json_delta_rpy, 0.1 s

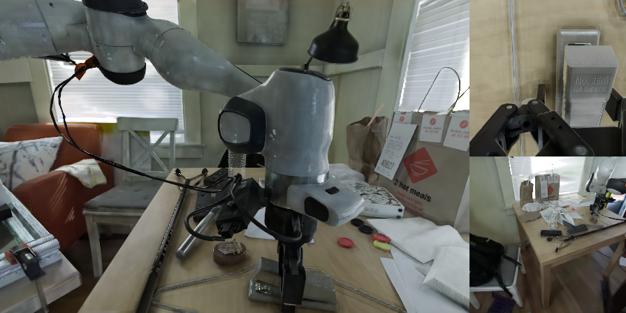R 603 277 12, 0 -1 -100, -47 88 -1, 61. Camera 712 -23 327, -56 78 -27, 81 59 1

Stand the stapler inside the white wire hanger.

{"arm": {"position": {"x": -0.1, "y": 1.9, "z": 15.0}, "rotation": {"roll": -0.1, "pitch": -0.2, "yaw": 0.0}, "grip": 1.00}}
